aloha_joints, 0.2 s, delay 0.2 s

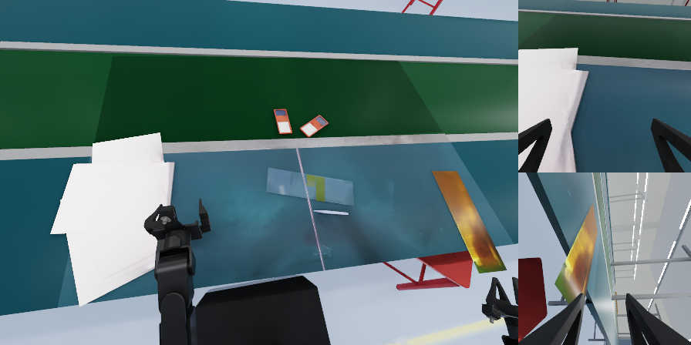R joints 40 30 -39 -67 32 -24 -35, 125 -668 58, 94 -34 -6, 1 -12 99, 43. L joints -3 -4 2 104 5 1 -32, 450 233 81, 93 2 -36, 3 -100 2, 99. Camera 272 111 647, 41 -17 -90, -15 -98 12
[-0.058, -0.065, 0.031, 1.817, 0.091, 0.019, -0.565, 0.99, 0.698, 0.523, -0.678, -1.162, 0.562, -0.416, -0.610, 0.43]

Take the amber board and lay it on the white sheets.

[-0.058, -0.065, 0.031, 1.817, 0.091, 0.019, -0.565, 0.99, 0.496, 0.506, -0.643, -0.781, 0.635, -0.681, -0.812, 0.45]
